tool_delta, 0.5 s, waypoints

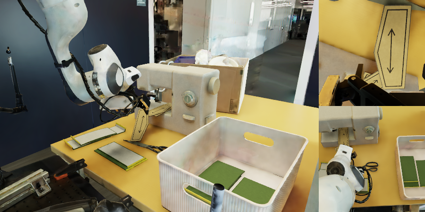R -92 372 950, 32 84 44, -93 19 31, 88. Camera 493, 0 33 94, 100 0 0

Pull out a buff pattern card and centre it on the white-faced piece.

R502505515500501498501
